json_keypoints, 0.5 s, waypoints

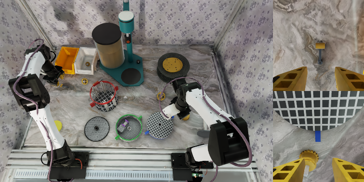R 230 -247 73, 0 -1 -100, 86 51 0, 38. L 426 434 66, 1 0 -100, 96 -27 1, 37. Camera -84 -49 877, 48 2 -88, 1 -100 -2
{"right": {"points": [229.5, -246.3, 193.4, 205.1, -262.0, 73.4, 254.8, -232.9, 73.3]}, "left": {"points": [425.2, 434.1, 185.6, 453.4, 425.9, 65.8, 398.3, 441.6, 65.4]}}

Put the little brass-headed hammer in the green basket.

{"right": {"points": [229.4, -246.2, 193.4, 204.6, -262.0, 73.4, 255.1, -232.4, 73.4]}, "left": {"points": [426.4, 433.4, 147.8, 456.5, 425.9, 28.4, 401.0, 441.8, 27.4]}}
